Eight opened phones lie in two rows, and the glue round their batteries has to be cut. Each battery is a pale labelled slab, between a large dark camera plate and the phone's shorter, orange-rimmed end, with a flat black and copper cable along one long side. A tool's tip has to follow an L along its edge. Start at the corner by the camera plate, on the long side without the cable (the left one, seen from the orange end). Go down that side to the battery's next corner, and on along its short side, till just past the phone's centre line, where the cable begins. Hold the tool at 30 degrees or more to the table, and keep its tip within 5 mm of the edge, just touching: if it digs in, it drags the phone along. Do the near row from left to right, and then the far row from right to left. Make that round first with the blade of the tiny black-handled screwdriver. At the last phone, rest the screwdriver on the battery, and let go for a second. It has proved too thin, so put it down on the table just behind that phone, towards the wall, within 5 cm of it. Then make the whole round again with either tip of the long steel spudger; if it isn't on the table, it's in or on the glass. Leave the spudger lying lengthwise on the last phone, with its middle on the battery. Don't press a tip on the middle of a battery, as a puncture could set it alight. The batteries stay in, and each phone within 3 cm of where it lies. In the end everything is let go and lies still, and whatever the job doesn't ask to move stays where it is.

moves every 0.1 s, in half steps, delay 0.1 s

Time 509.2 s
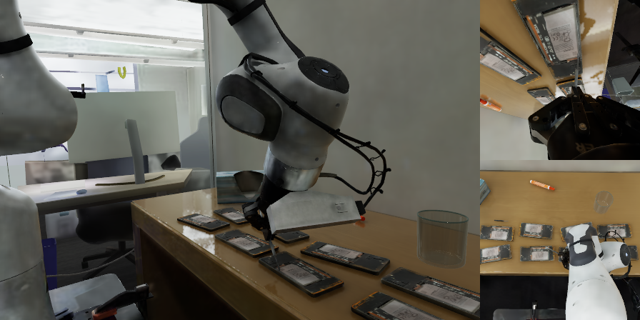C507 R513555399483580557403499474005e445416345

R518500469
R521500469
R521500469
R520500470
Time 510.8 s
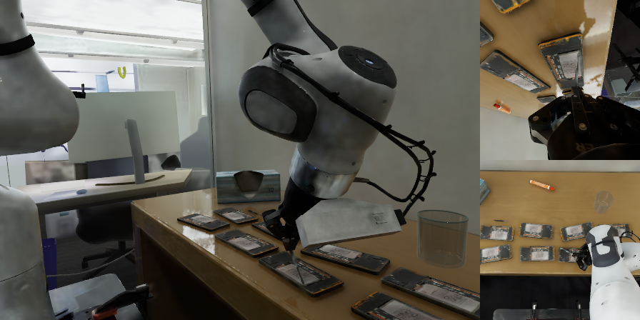C507 R520555388483580558404499473005e450418340

R528496516507500500495
R529496517509500501495
R529496517510498500495
R527496518510498500495
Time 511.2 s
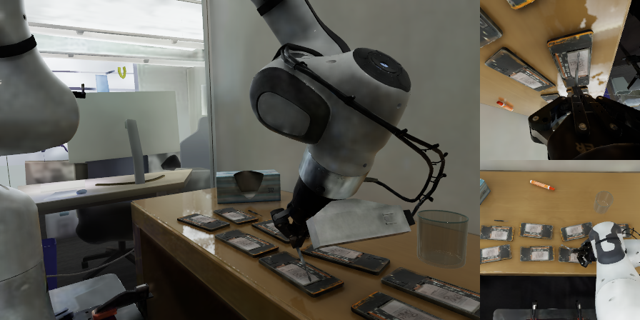C507 R524555390483578561404500473005e453419339

R523498516508498498495
R515486513
R508474510
R511468502502502501495
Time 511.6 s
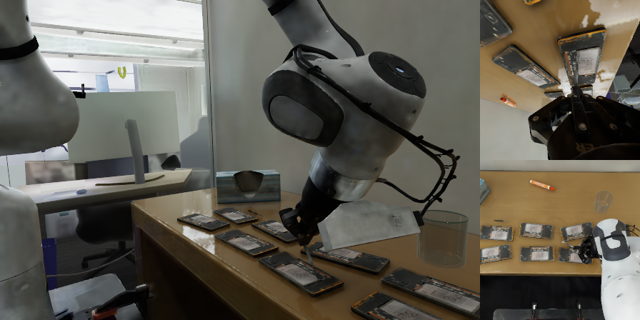C507 R527553391482575563404501472005e455420337

R515466496499504502495
R541464472495514504495
R563464453491522506495
R599470425489530509495
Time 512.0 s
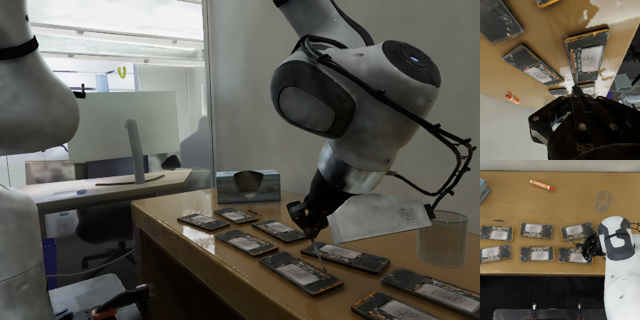C507 R533550388485576564403501476005e456421336

R623476407489536512495
R641492398490540515495
R653508395493542517495
R641526412496538517495
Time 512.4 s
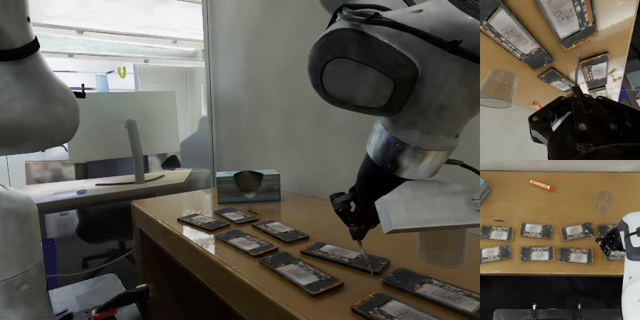C507 R554547368494580560400495497005e461425331

R629536428498536518495
R593540462498526513495
R565538486499518512495
R538524509500510507495
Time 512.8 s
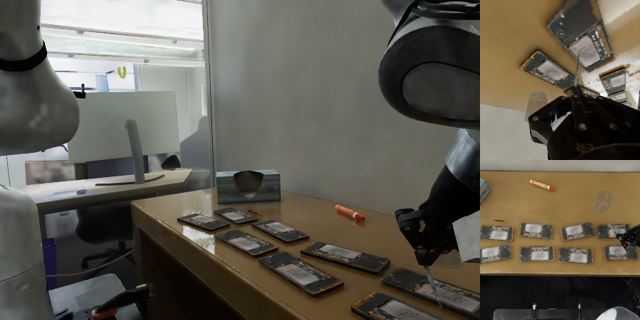C507 R566552358497580560401490509005e469431325

R522510517499506504495
R515500520
R510494517
R509494516
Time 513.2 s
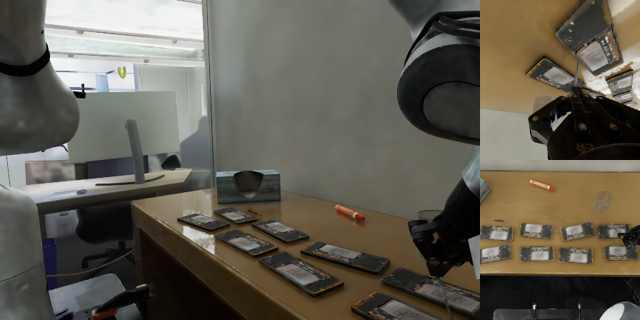C507 R568554358497579561401489510005e472434324

R506496516
R504498515
R503498509
hold
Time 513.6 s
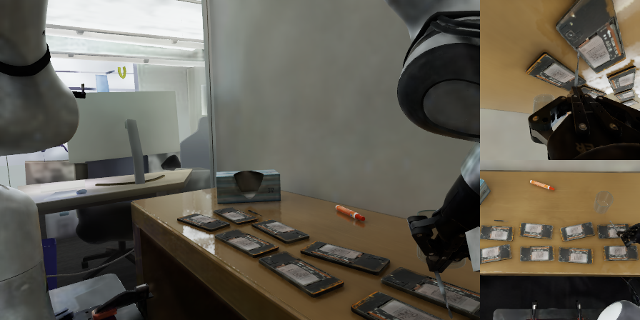C507 R569554360497580560401488511005e472434325

hold
R501500496
R501500496
hold
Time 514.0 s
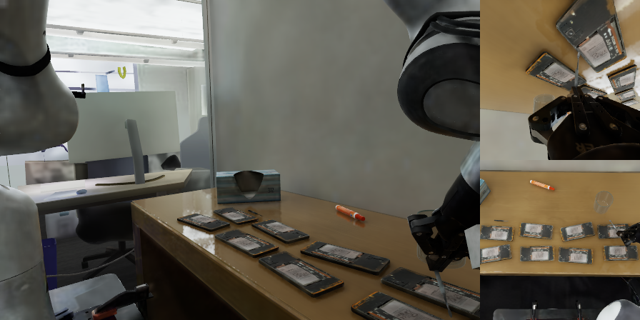C507 R569554360497580560401488511005e472434325

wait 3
R500500500
R499500502499502497495
R497500501
R496500502
R492502504502502497495
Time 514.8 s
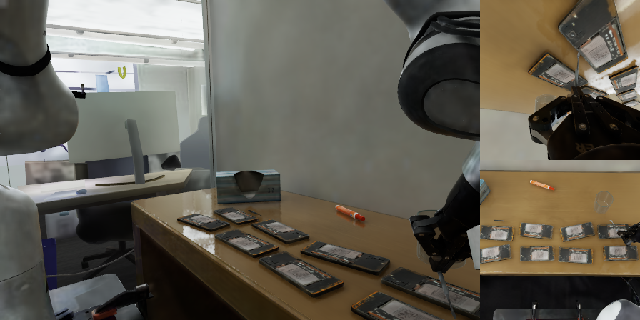C507 R570554359498580560401489512005e472434325

R492502504
R494500506
R496498502503502495495
R500498500503502495495
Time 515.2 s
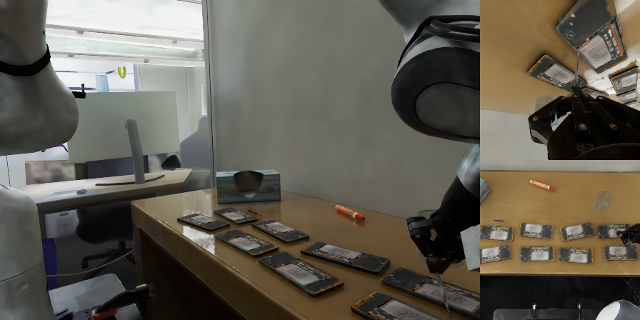C507 R569554360499580560401489513005e472433325

R498498499503502495495
hold
R500500500502502497495
hold
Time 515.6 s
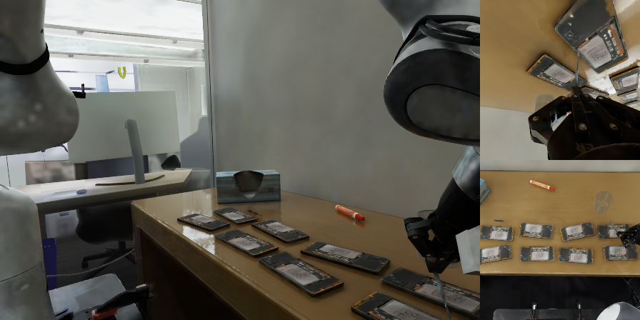C507 R568554360501579561401491514005e471432325

R503502502
R502502501502500497495
hold
R500502500502502497495
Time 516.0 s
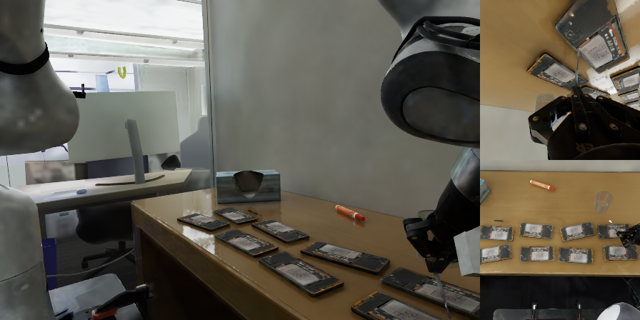C507 R569554360503579561401493514005e471432325

hold
hold
R500502500499502497495
hold
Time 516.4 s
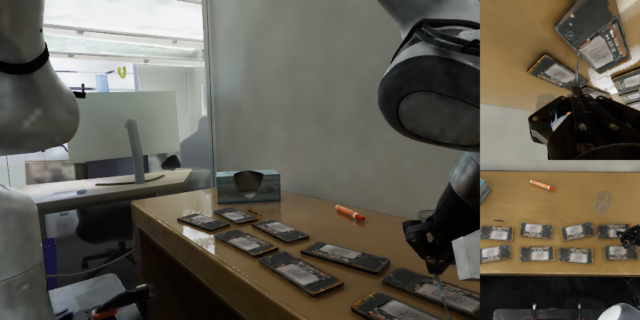C507 R569555360504579562401494515005e470432325

R498500503
R495500504501500498495
R492500509
R489500512
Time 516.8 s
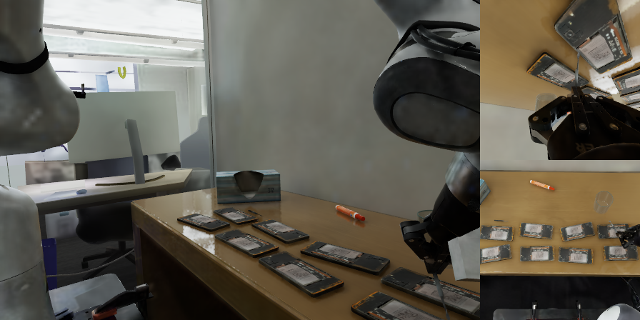C507 R568555361505578562401494515005e470432325

R486500517501500498495
R483500522
R480498525502500497495
R478498526
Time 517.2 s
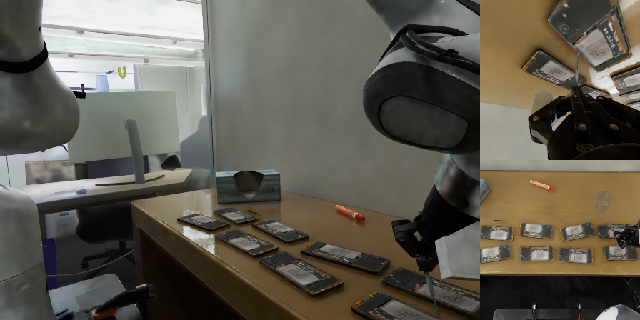C507 R566555364506578563401495515005e469431326

R477498528
R475498526502500497495
R477496528
R477496528
